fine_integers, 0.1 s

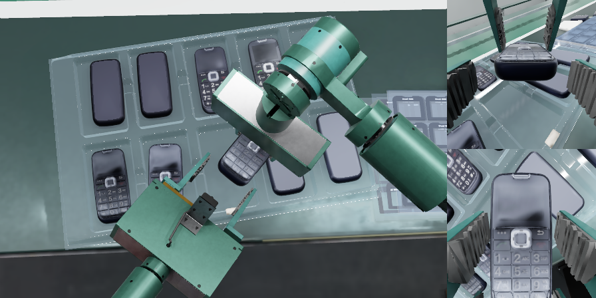R 431 -56 122, 25 4 -97, -61 -77 -19, 54. L 370 -5 121, 80 -54 -26, -60 -77 -21, 73. Camera 25 6 1051, 39 -1 -92, -3 -100 0
43055,-5637,12228,-28308,10022,-3439,5417,37002,-509,12108,21340,-9239,17499,7257

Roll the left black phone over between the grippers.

43048,-5639,12220,-28309,10022,-3437,4358,38737,-1771,11766,21252,-9264,17541,7220
